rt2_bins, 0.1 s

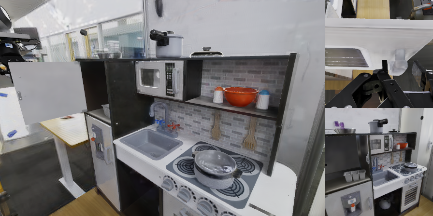R 372 464 286, -4 -57 -82, -100 7 0, 42. Camera 193 -469 360, 76 59 -29, 61 -79 -1

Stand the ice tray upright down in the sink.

0 129 132 134 128 128 129 134
